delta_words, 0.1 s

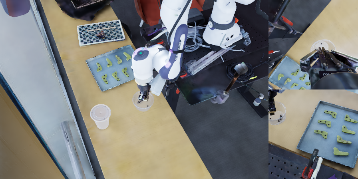R 64 1181 779, 10 99 -2, -38 2 -93, 9. Camera 1241, 0 82 58, 100 0 0

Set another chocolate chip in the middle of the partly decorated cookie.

R right 3 down 27 near 9 tipnear 2 tipright 2 open 1
